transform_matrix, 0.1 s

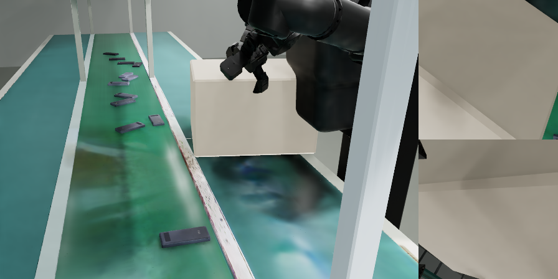R 94 -442 282, 59 60 -55, 7 63 77, 108. L 165 -165 259, -14 -73 -67, 48 -64 59, 108. Camera 562 998 566, -22 -90 -38, -97 24 0
right matrix: -0.806 0.072 0.588 0.094 0.492 0.634 0.596 -0.442 -0.330 0.770 -0.547 0.282; gripper: 0.108
left matrix: 0.864 0.483 -0.142 0.165 0.240 -0.643 -0.727 -0.165 -0.443 0.594 -0.672 0.259; gripper: 0.108

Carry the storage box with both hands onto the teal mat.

done
